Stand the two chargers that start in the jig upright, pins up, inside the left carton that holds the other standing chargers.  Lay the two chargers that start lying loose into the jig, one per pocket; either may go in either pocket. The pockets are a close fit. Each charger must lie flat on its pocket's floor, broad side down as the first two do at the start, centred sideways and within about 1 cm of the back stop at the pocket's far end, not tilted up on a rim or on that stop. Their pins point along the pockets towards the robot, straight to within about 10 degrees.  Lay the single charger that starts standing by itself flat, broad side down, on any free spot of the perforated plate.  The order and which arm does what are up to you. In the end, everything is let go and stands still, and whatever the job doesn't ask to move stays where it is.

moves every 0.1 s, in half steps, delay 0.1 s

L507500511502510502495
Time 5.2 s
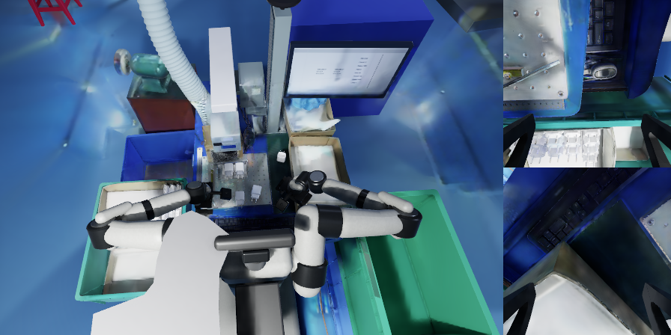C560 R544782375500600498421501561089e607694321 L456783367501600496506496400089e404695313

L513500519506520506495
L529502544511542511490
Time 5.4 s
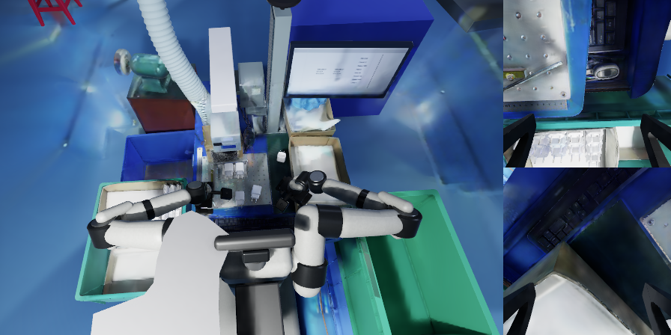C560 R544782375500600498421501561089e607694321 L457783368500600498502498400086e404695314

L542502561515556515490
L547500574517564517490e536490559
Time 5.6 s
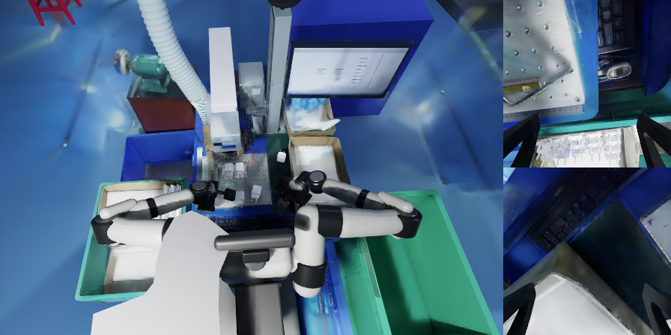C560 R544782375500600498421501561089e607694321 L460784373496600503486502401078e406696317

L551498574519566519490e540486559
L550494580521568520490
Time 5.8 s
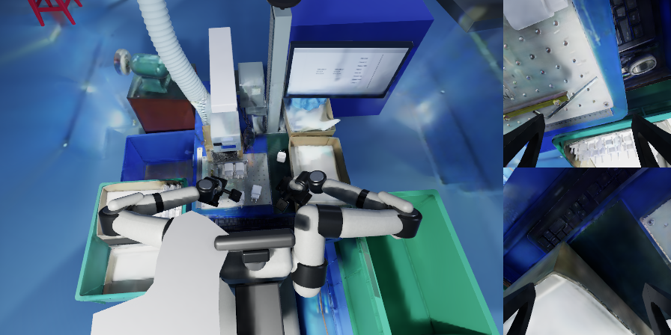C560 R544782375500600498421501561089e607694321 L465785379492599509463506407070e409695323

L552494578521568520490
L547500570519564519490
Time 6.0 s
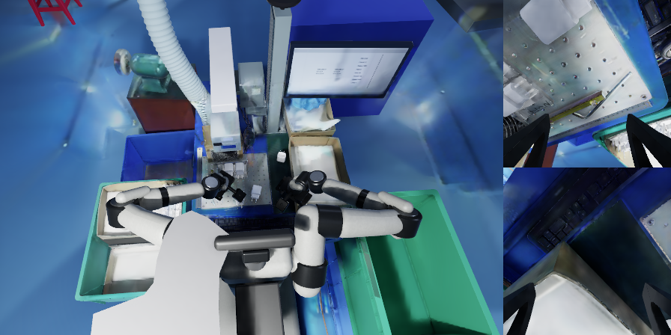C560 R544782375500600498421501561089e607694321 L470784388489597520442510419062e413695328

L543504563517560519490
L545502570517562519494
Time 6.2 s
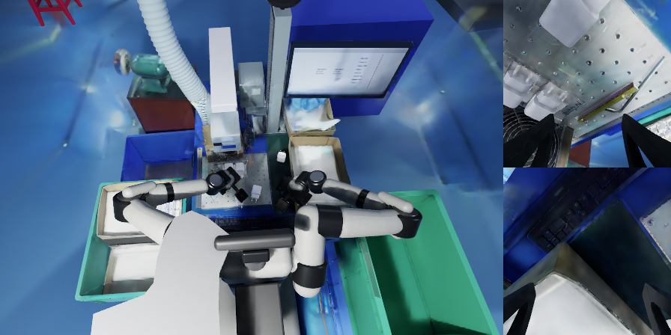C560 R544782375500600498421501561089e607694321 L475785394488595528425510435054e416695332

L548500576519566519500
L549502574519564517500
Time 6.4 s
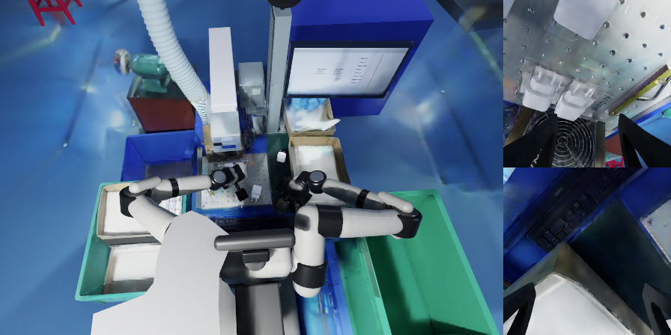C560 R544782375500600498421501561089e607694321 L480786401489593536411507454050e420696336

L549502572519560515500
L534514559513544513500
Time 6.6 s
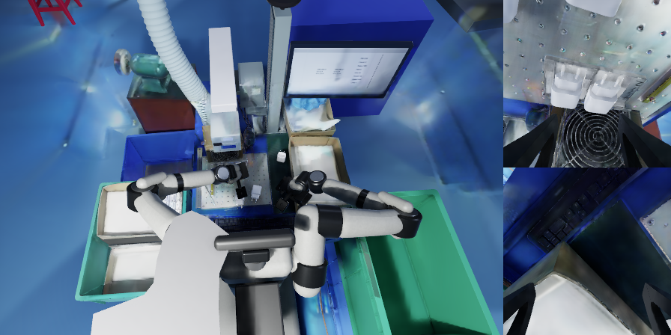C560 R544782375500600498421501561089e607694321 L485786408493590544403504476050e424696340

L520526548509528509500
L508526533504512504500
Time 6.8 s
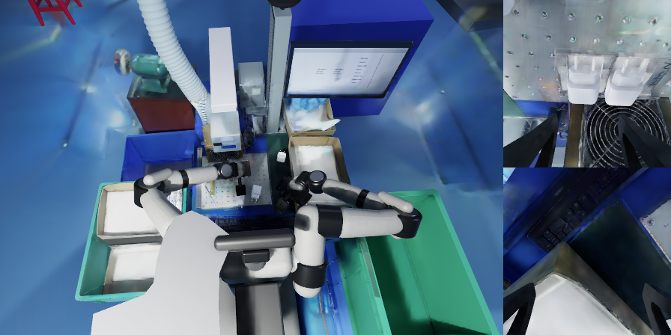C560 R544782375500600498421501561089e607694321 L488788414496587549401501489050e427698343

L501526516
L500512506
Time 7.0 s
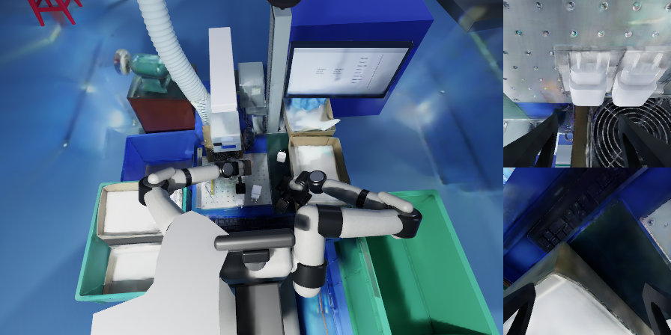C560 R544782375500600498421501561089e607694321 L488791416496587549400500492050e429700345

L500502504
hold
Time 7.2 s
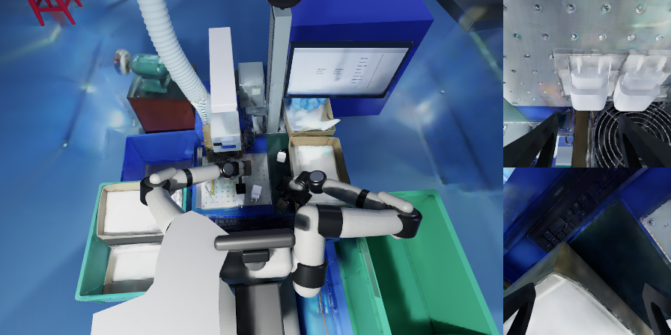C560 R544782375500600498421501561089e607694321 L488792417496587549400500492050e430700345

hold
hold
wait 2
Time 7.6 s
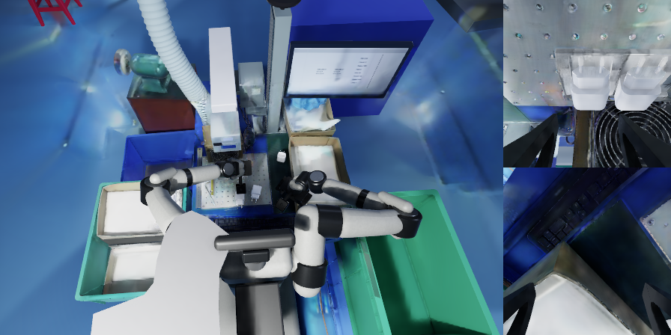C560 R544782375500600498421501561089e607694321 L489792417497587549400500493050e430700346

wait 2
R497500516504496496495 L498506504
R494502532509492493495 L498514506
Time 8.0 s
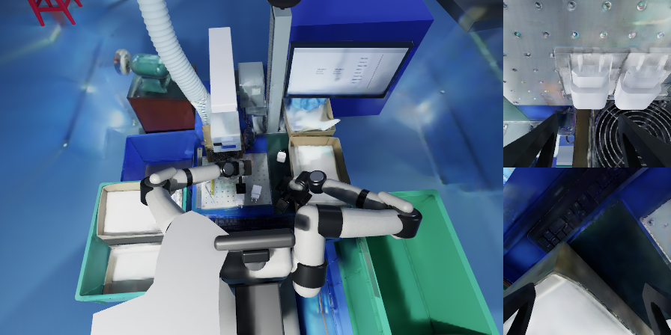C560 R544782375500600499421501561088e607695321 L488792417496587549400500493050e430701346

R483504571521484484490 L499526510
R474504604532476476490 L505534512
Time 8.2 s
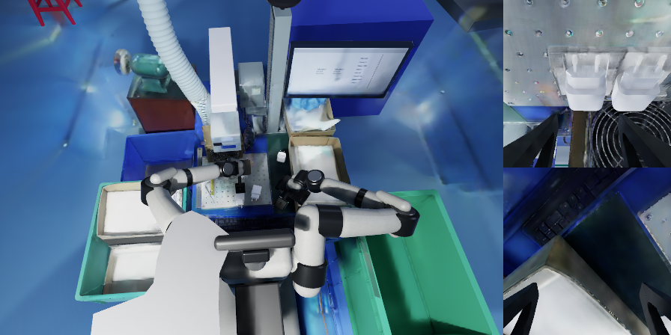C560 R544783379504600503418502558083e607697324 L487793418496587550400500492050e430702346

R463504618534472476490e463550569 L507534515
R461504613532470476490e455542569 L507530513
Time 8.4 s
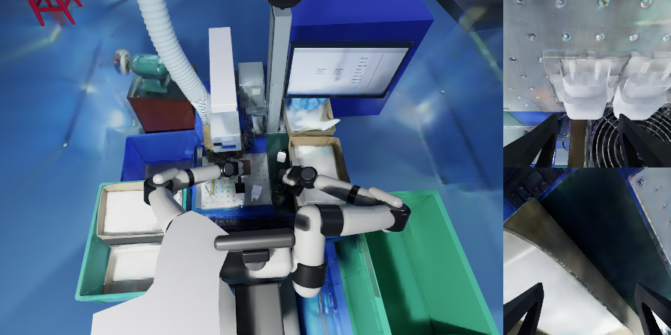C560 R542783391512598516414503551074e604703329 L487797420496587550400500492050e432704347

R463496618536470475490 L507526511
R459496617536470475490 L505526512
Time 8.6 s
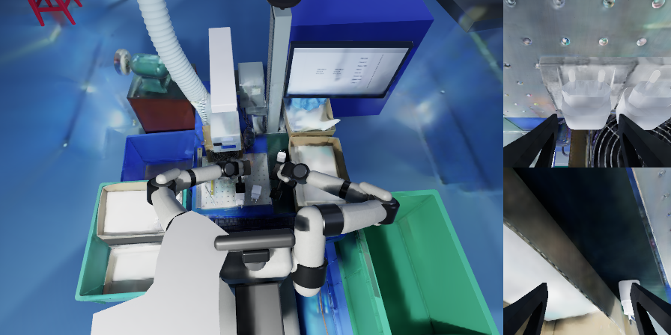C560 R539784402519594529410505543066e600707336 L487800421496587550400500492050e433706348

R466504608532474476492 L503520508
R468506604530476478500 L506514504
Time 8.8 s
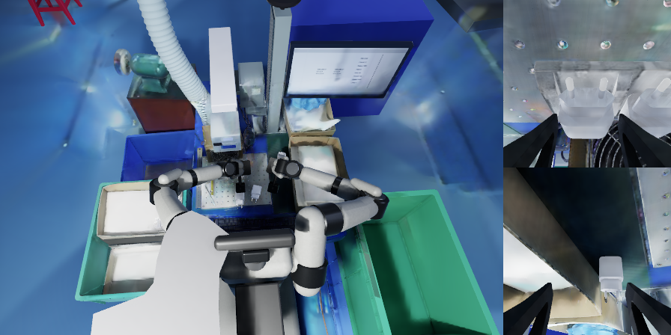C560 R536784414524587542407509535059e595712341 L487802423496587550400500492050e434708348

R480516583519482485500 L506506500500502498495
R487526561513488493500 L504502500500502498495
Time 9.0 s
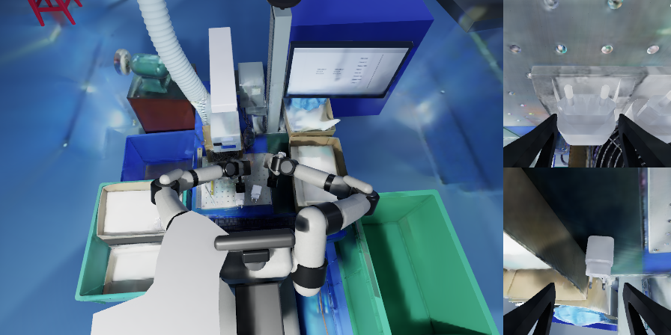C560 R535786424527581552405513529056e591715345 L487803423496587550400500492049e435709349

R497524536506494496500 L502500498500500500490
R501520518 L502500498500500500490
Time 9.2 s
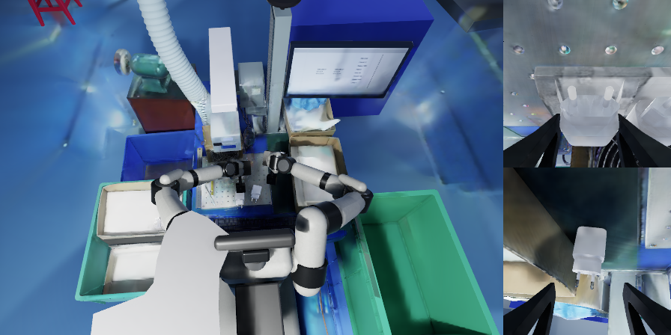C560 R534788429527578556405514527056e588718347 L488803423497587550400501493043e435709349

R496512506 L502488496500500500490
R496502504 L500478494500500500490
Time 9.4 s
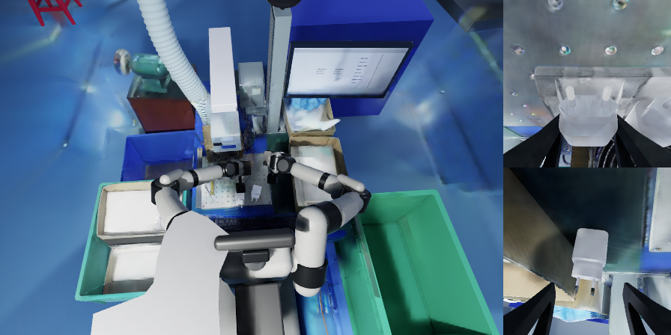C560 R534790430527578556405515526056e587719348 L488803423497587550400501493040e435709349

L495456484500496496495
L482440477498490494495
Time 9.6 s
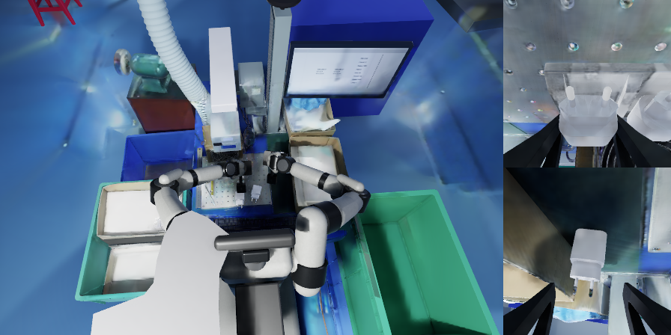C560 R534790431527578556405514526056e587719348 L489801422499587550400502494040e433707348

L440440467500474480495
L407450459498460470505
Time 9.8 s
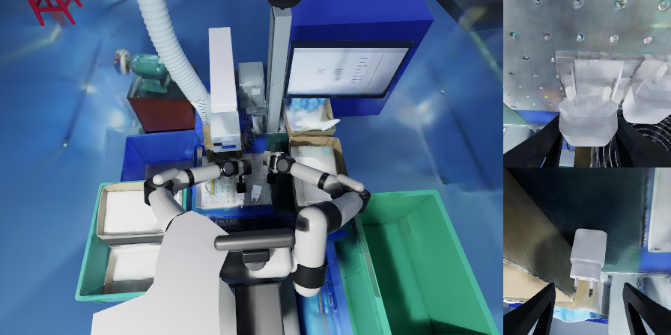C560 R534790431527578556405514526056e587719348 L488794419501587549401507490040e429703345

L378462449495448460500
L372464446493444455500
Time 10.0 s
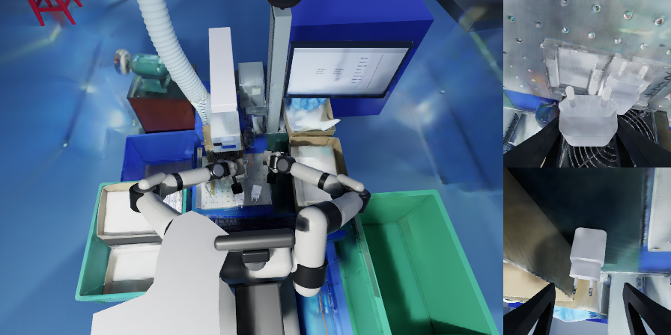C560 R534790431527578556405514526056e587719348 L479790414505587548405519476040e421699338

L374466442493444453500
L374470442495444454500
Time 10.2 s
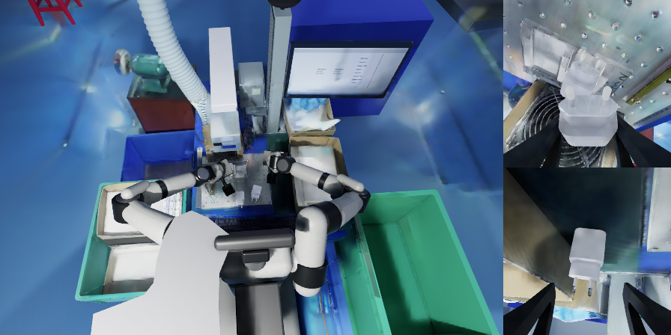C560 R534790431527578556404514526056e587719348 L468786409511588547415533459040e413695328

L379478453495442454500
L383490461494442451500
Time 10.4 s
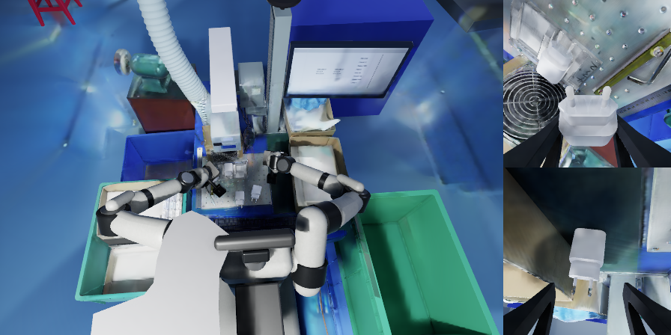C560 R534790431527578556404514526056e587719348 L456783404516586548431545443040e407692318

L390504474494444451500
L395516476494446451500
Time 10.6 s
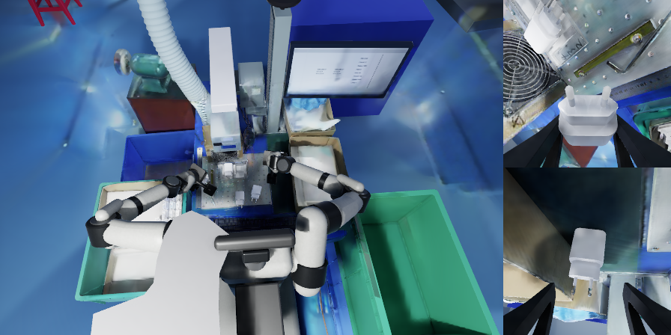C560 R534790431527578556404514526056e587719348 L446782401522583551452554431040e405690311

L395524480494444451500
L397524478492444451500
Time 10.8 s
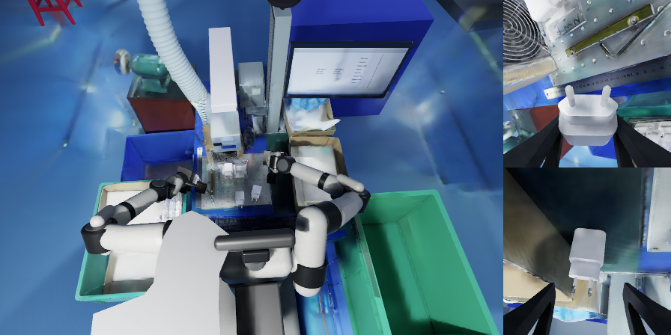C560 R534790431527578556404514526056e587719348 L436784399527580554476559423040e403690308

L399522480492444451500
L399520482494444451500
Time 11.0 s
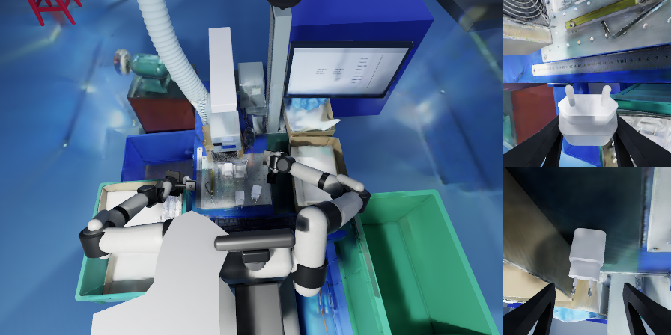C560 R534790431527578556404514526056e587719348 L426786398530577557502559419040e402691306

L399520480494446451500
L399522480494446451500
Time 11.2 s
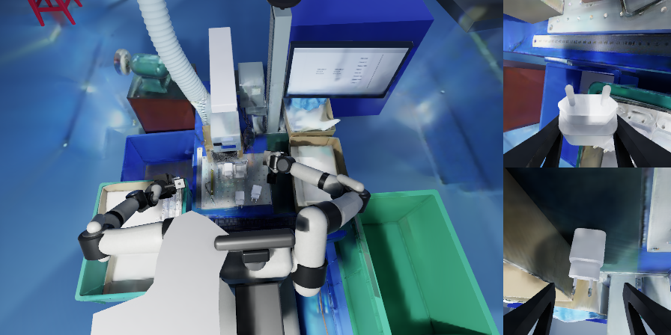C560 R534790431527578556404514526056e587719348 L416787397532572561528555421040e401692304

L397522480494444451500
L401524479492446449500
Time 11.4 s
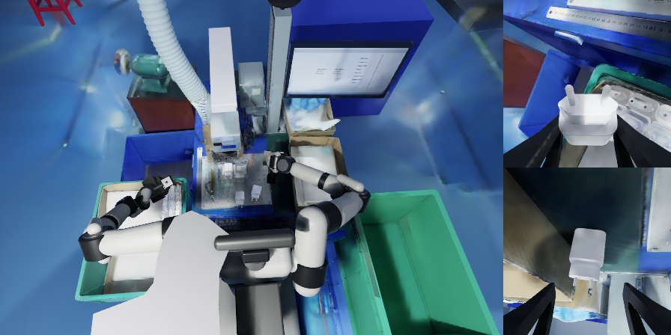C560 R534790431527578556404514526056e587719348 L406789396531567567552547428040e401695304

L409536479492448451500
L413546481493448453500
